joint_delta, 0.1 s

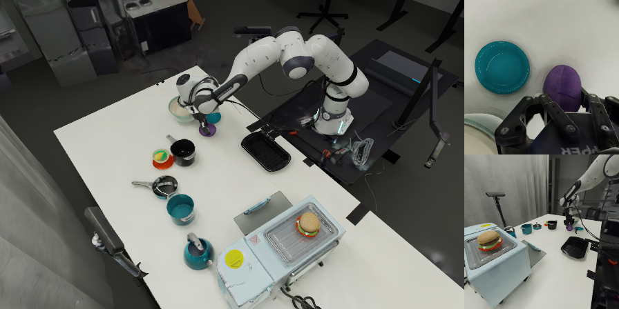R joints -21 45 -20 -87 14 116 -14, 505 -390 32, -22 14 -97, 52 85 0, 51. Camera 1163 501 1219, -42 -45 -79, -73 68 0

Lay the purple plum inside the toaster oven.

R502494497503495488505459
